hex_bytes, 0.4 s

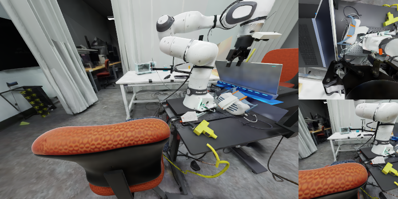R 566 105 607, -2 100 2, -96 -1 -26, 88. Camera 364, -2 48 88, 100 5 0

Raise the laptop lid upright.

8076656F27F98067F3009
